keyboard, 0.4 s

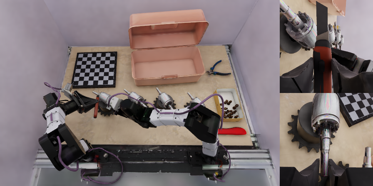R -131 881 391, -66 49 57, 44 -35 82, 16. L -254 826 390, 73 28 62, 31 -95 6, 31. Camera 977, -2 88 47, 100 3 0

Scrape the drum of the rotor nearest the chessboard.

R> x16 L> d38 f2 s27 i2 e7 j1 x31
